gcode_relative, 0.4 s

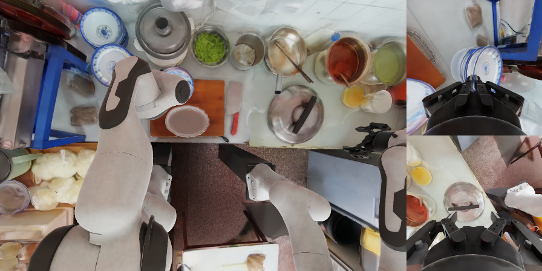R 255 -508 350, -1 0 -100, -82 57 1, 85. L 489 365 177, 28 60 -75, 34 67 66, 5. Camera 318 185 969, -9 -14 -99, 2 -99 14

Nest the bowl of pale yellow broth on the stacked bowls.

T2 G91 G1 X0.4 Y1.6 Z-0.3 A0.0 B0.2 C0.1 S19.1
